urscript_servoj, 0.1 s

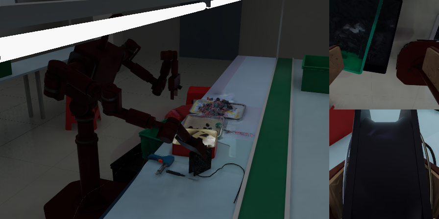R joints 4 78 23 -16 106 60 -72, 684 -234 92, 31 56 -77, 87 -50 -1, 46. L joints 18 69 -62 -113 -59 140 -57, 330 424 152, -2 1 -100, 3 -100 -1, 74. Camera 1024 -1678 861, -32 88 -34, 94 34 0
servoj([0.0723, 1.3589, 0.4009, -0.2803, 1.8432, 1.0494, -1.2583]) # right
rq_move(97) # right
servoj([0.3068, 1.1996, -1.0853, -1.9635, -1.0308, 2.4431, -0.9907]) # left
rq_move(0) # left

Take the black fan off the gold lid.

servoj([0.0681, 1.3491, 0.3973, -0.3056, 1.8436, 1.0385, -1.2500]) # right
rq_move(0) # right
rq_move(133) # left
